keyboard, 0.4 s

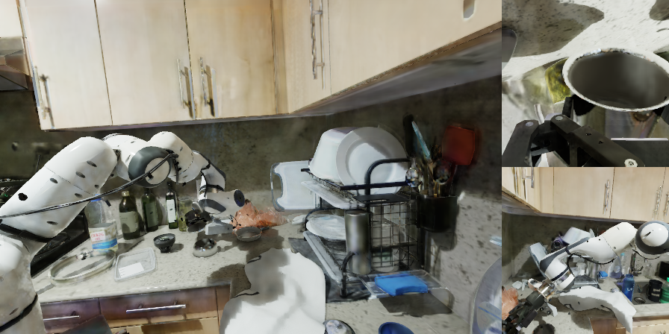R -293 398 1142, -68 45 59, -72 -25 -65, 87. Camera 499, -1 13 99, 100 7 0

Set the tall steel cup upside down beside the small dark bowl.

> a38 f16 s1 i5 q4 l8 x39
